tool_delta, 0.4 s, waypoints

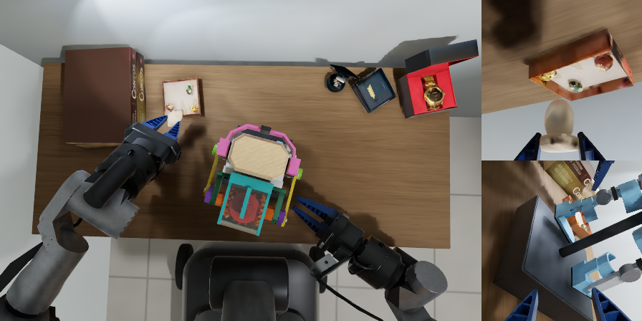R 108 766 -54, -78 26 57, 11 -84 53, 39. L -187 753 139, 27 75 61, -90 -3 43, 25. Camera 858, -4 100 6, 100 4 0

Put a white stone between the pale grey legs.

R500500500500500500501 L523461470515501516490
